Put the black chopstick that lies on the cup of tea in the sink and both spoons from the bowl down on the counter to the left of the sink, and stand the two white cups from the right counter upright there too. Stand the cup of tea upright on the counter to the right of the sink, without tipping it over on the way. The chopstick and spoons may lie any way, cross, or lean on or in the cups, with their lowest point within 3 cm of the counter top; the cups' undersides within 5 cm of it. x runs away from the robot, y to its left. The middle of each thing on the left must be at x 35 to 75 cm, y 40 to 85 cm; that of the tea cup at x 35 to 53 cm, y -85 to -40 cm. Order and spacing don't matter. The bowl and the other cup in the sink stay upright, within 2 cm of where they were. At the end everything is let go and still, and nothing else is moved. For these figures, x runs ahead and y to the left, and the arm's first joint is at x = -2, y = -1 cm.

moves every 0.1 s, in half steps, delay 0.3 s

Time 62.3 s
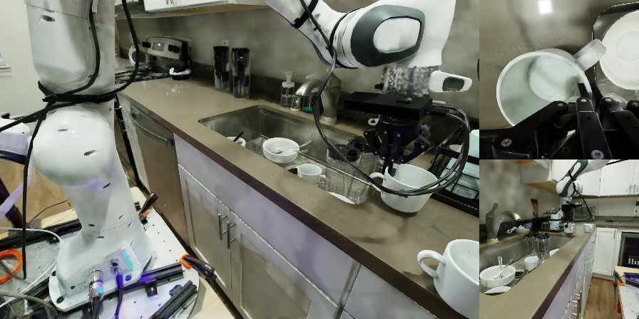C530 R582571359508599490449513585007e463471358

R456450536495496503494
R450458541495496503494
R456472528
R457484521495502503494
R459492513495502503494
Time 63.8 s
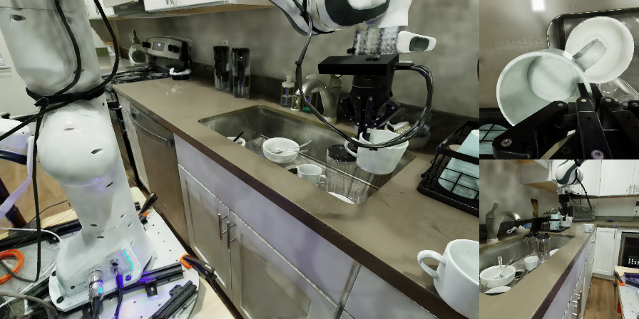C530 R570558372508599492444511582007e450465355

R492498493495504503494
R493498492494504501494
R493498492494504501494
R494496494495504503494
R494498497
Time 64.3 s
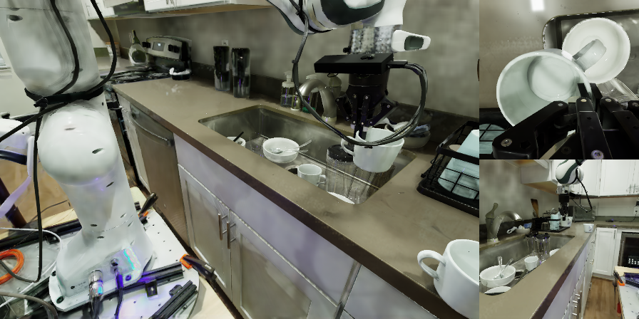C530 R569557373508599492443512582007e449465354

R497496499
hold
R504498500
R504498500
R504498500
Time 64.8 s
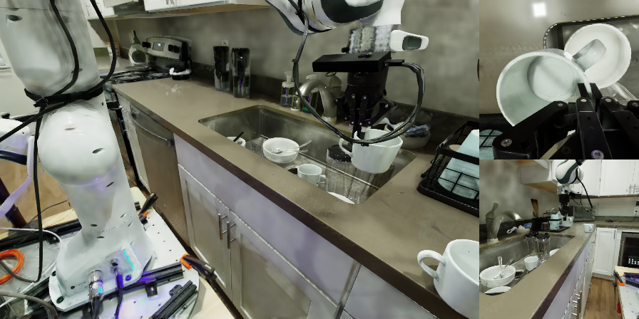C530 R568557372507599489445513582007e449465354

R504498500
R504500500
R504500500
R503502501
R503502501
R482500521500496500494
R461496542500494500494
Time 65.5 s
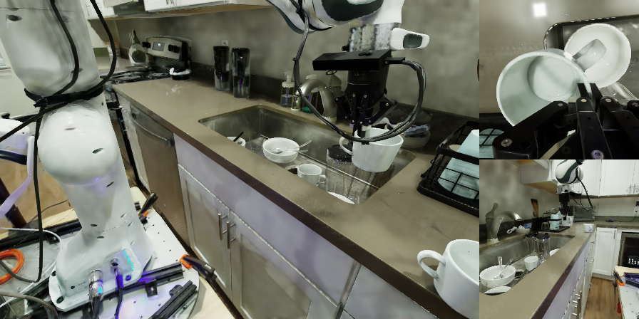C530 R568556372507599489445513582007e448465354

R453494548500494500494
R435492556500494500494
R423492556502492499494
R414492556502492499494
R411492558502492499494
R408494557502492499494
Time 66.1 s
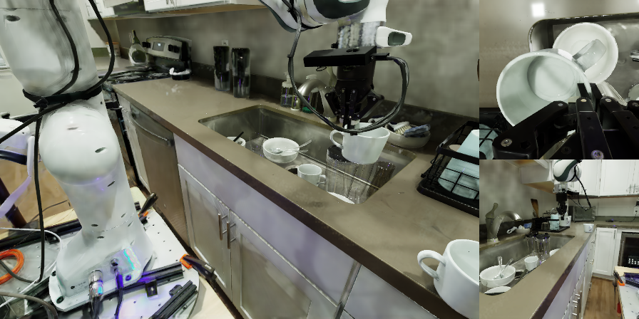C530 R563556381506599488442513580007e446464354

R410496556503492496494
R410496556503492496494
R410498556504492498494
R414498556502492499494
R414498556502492499494
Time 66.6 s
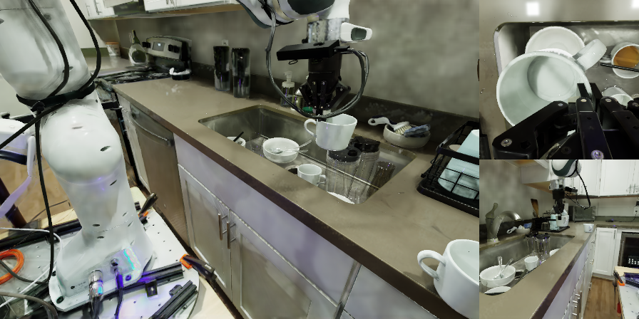C530 R550554393507599489438513577007e439462352

R414498556502492499494
R416498555502492499494
R415498553502492499494
R416500555502492499494
R418500554502492499494
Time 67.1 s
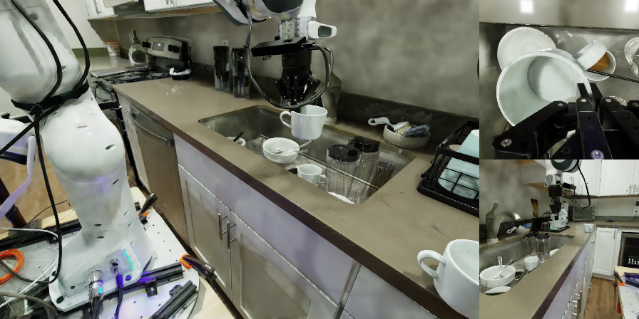C530 R536553406508599489434513574007e432462350

R416500555502492499494
R416500555503492501494
R416500555503492501494
R417502557505492502494
R415502558505494502494
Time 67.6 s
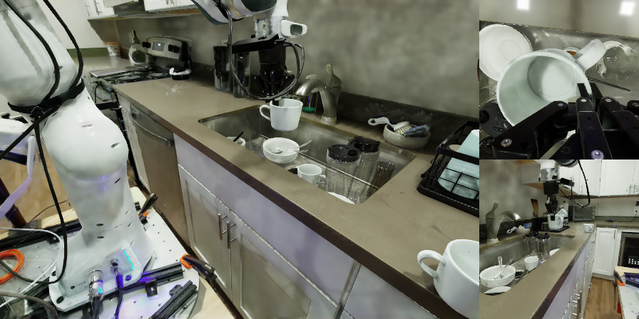C530 R523552419509599489429515569007e428461349

R417504557504494503494
R415504558504494503494
R415504558504492503494
R418504559505494504494
R418502559505494504494
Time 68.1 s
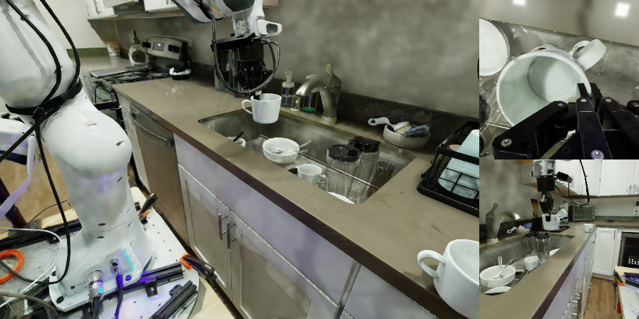C530 R510551431511599489426515565007e426461349

R421502559505494504494
R423502560503494505494
R423502563502494504494
R425502566502494504494
R426504570501494506494
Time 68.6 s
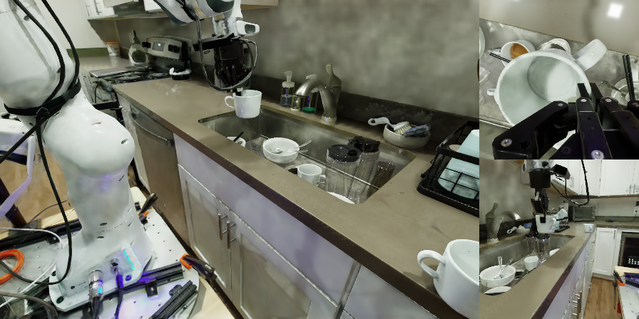C530 R496552443512599491422515561007e424461350

R427506572501494506494
R428508573501494506494
R431508574501494506494
R428510573499494507494
R428508573499494507494
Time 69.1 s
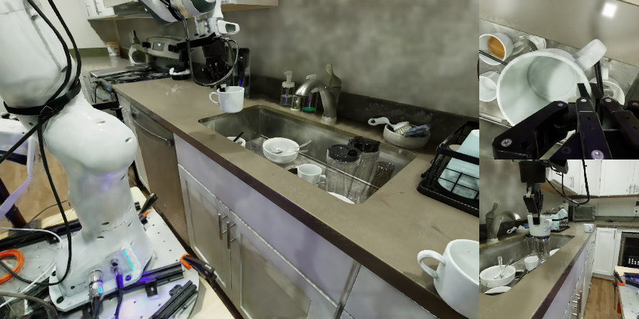C530 R482551454514599492419516556007e424461352

R428508573499494507494
R429508575499494507494
R429510575499494507494
R431510574499494507494
R431510574498492505494
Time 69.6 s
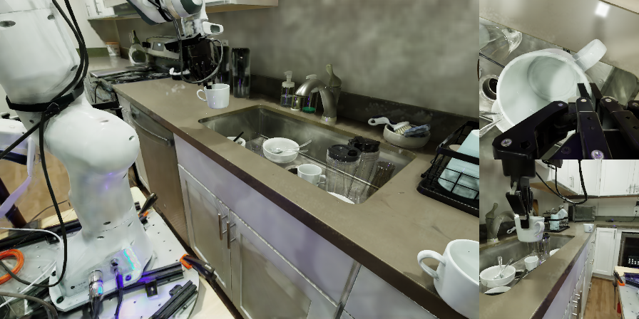C530 R469552467514599493416515552007e426462359

R431510574498492505494
R435510572497492504494
R436512574498494501494
R436512574498494501494
R436512574496494502494
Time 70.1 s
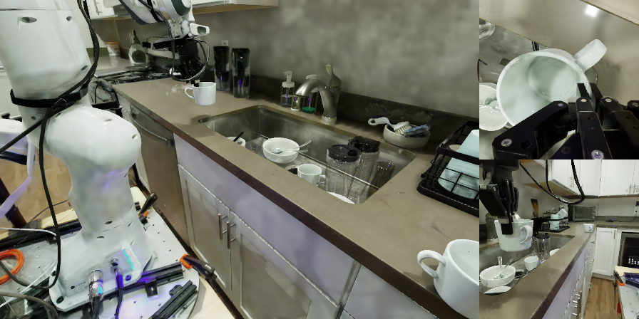C530 R455552480512599494413513547007e429463367

R436514574497492504494
R437514576497492504494
R437514576497492504494
R435514577496494502494
R433516578496494502494
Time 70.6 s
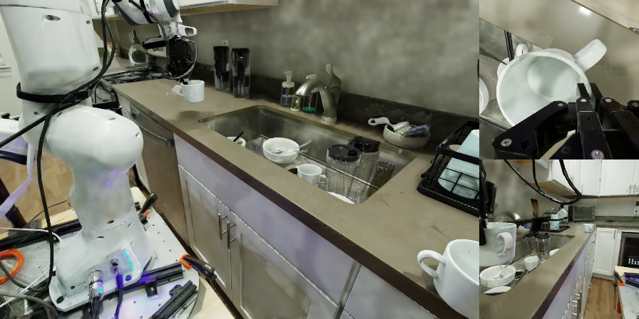C530 R442553492513599495410514542007e431467377

R433516578496492502494
R431518579497492504494
R431520579497492504494
R432520576497492504494
R432524576496494502494
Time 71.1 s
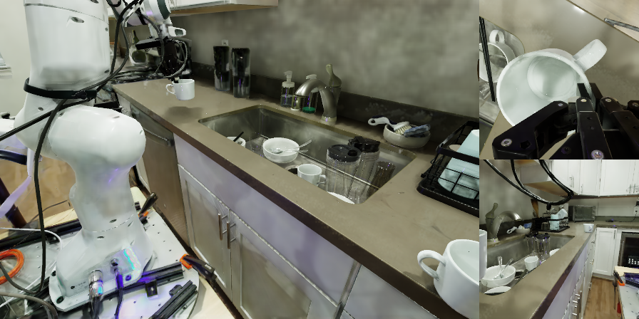C530 R429554505513599496408514537007e432472389

R430526577496494502494
R430528577497494504494
R432540576
R436548574
R445550566496498502494
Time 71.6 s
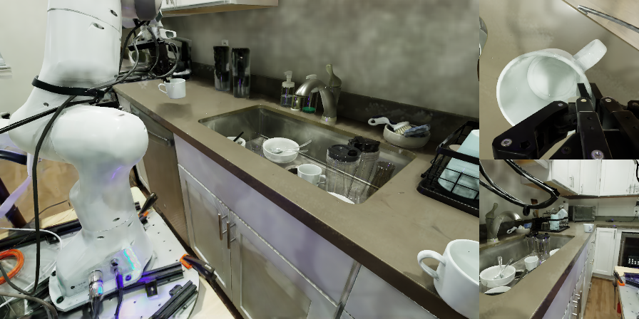C530 R416556517514599496406514532007e430481401

R458556553
R472556540
R485546527
R495542516
R500536509
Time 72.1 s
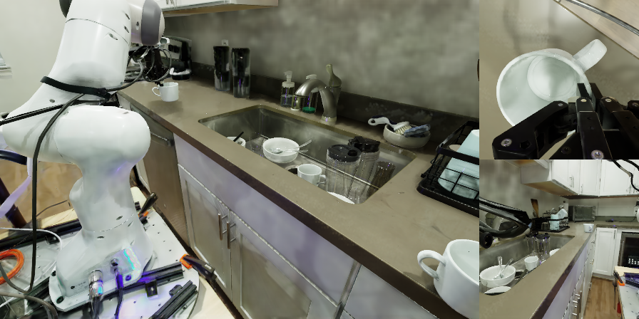C530 R406563527513599496406513530007e426493413

R502534504
R499528503
R497528504
R498530505
R498534505
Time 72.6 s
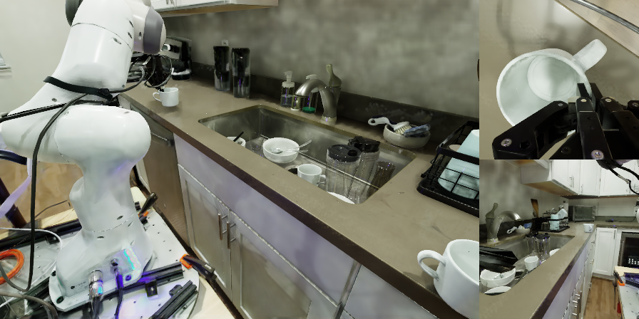C530 R405569529512599495406513531007e425497416

R498538505
R498538505
R497532504
R497526504
R497520504
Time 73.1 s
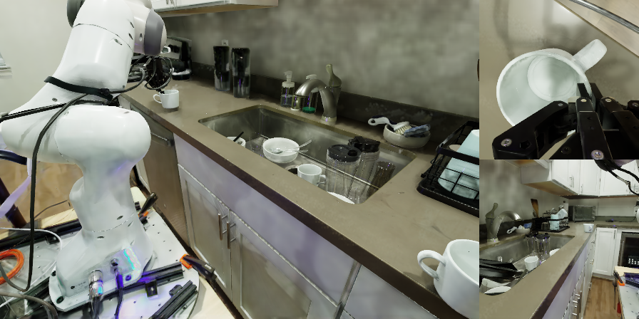C530 R405572529512599494406514531007e425498417

R499518503
R499518503
R499518503
R498516501
R498510496
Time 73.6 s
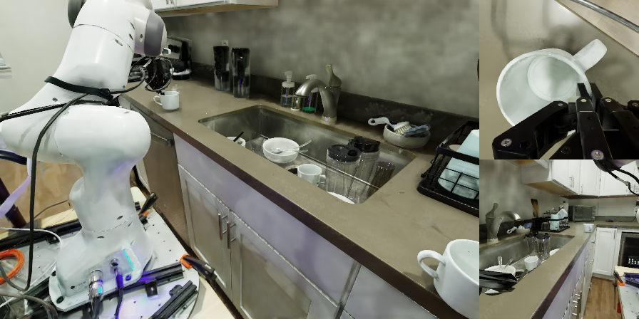C530 R405573530512599494406513531007e425499417

R498504496
R500504496
R500504496
R500504496
R500504496
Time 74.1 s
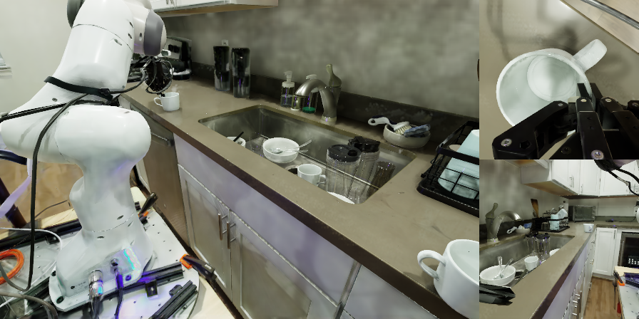C530 R405575530513599495406514530007e425498417

R500504496
R500504496
R500504496
R500504496
R500504496
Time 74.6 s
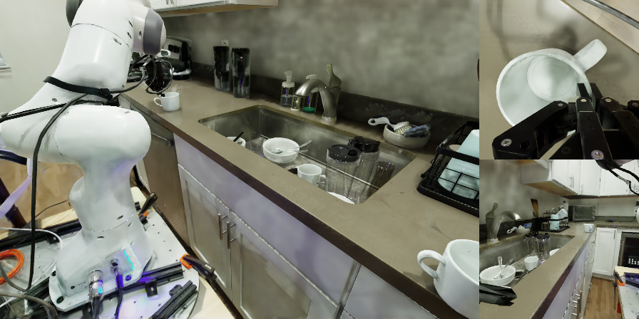C530 R405575530513599496406514530007e425498417

R498504496
R498504496498500501534
R498504496498500501534
R498504496500500500531
R499496503501500502521
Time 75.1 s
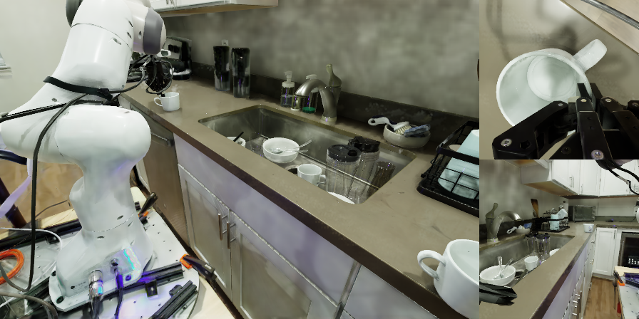C530 R405575530513599496406513530008e425498417

R498490505503500501512
R499490507
R499490507
R498494505
R498498505
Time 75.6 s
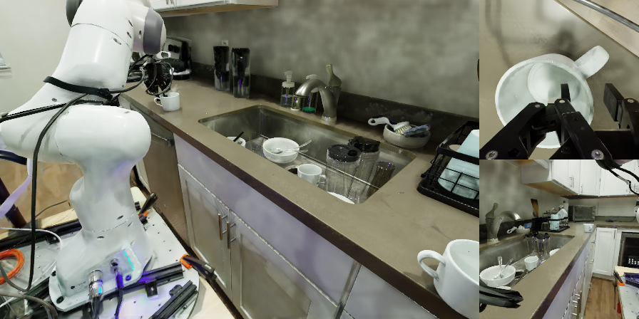C530 R405576529513599495406514530040e425498417

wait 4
R498482501
R498462501
R498446501
R499436498
R505436488496502500500
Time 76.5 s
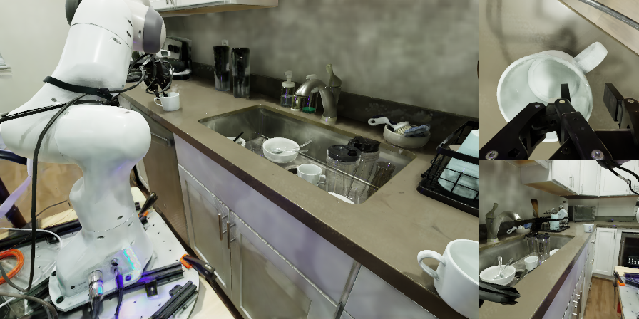C530 R405575530513599496406513530040e425497416

R508440482495504498500
R532448467494512497500
R553454455494518494500
R555464454495518496500
R568478445494526494500
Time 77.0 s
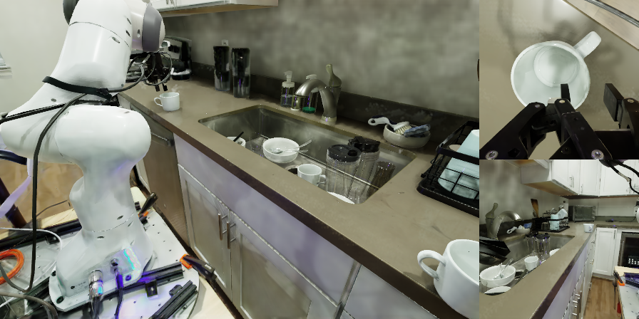C530 R405565531512599498406512533040e425495415

R575488434493536492500
R583498427494542489500
R587502425494546489500
R588506427497546490500
R587510430500546491500
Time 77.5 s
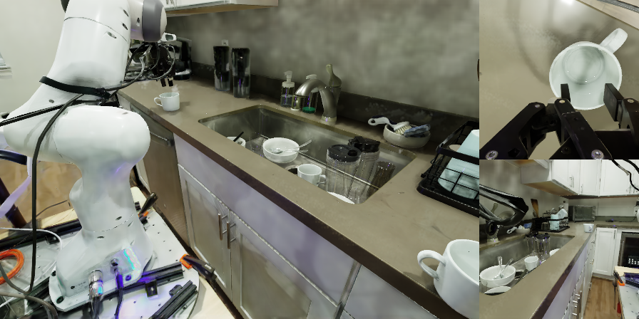C530 R416559526513599496413514547040e428490411

R585514431500546491500
R583516432500546491500
R580520434500546491495
R578520434501546490495
R577522437502546492500
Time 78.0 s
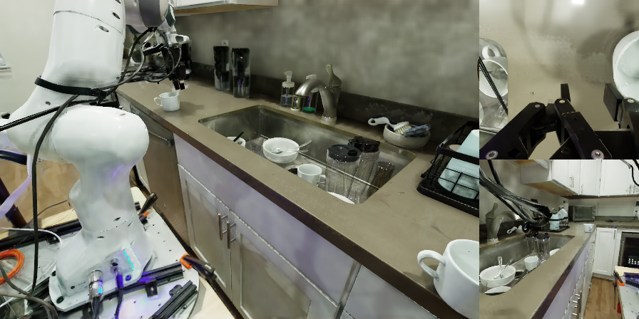C530 R433561516516598489431519570040e432483404

R576522438502546492500
R574522439502546492500
R574522439502546492500
R573524442502546492500
R571524443502546492500
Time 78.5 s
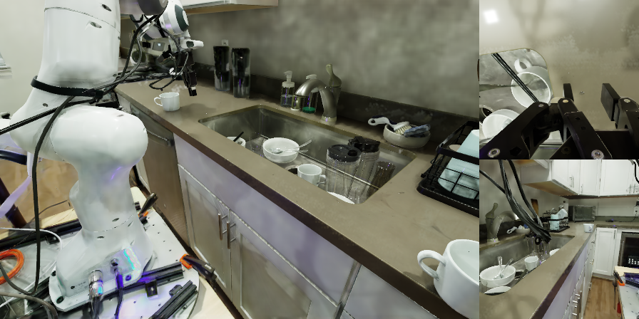C530 R449566506517597484457522588035e435479398

R572524445502546492500
R570524445502546492500
R569524446501544493500
R570524448502544495500
R569526451503544494500
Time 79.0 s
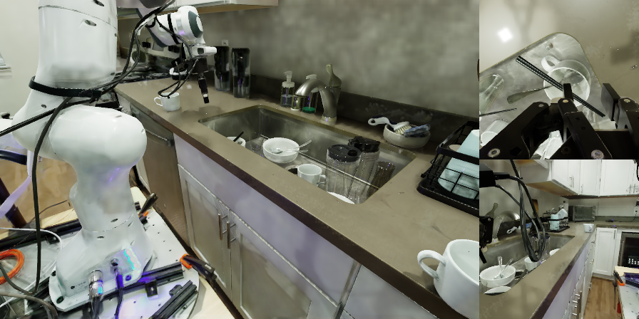C530 R465571496517596480487523596035e438476394

R569526451503546494500
R569526451502546492500
R567526452502546492500
R568526454502544492495
R566528455502544492495
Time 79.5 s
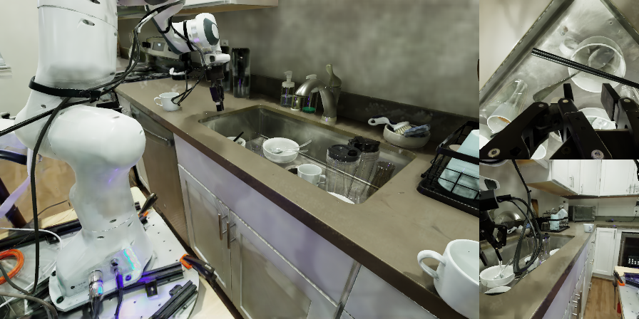C530 R480577487515596475517522596035e441476393

R567530456503544494500
R568532458503544494500
R569536460502546495500
R568538463501546493500
R568544465501546493500
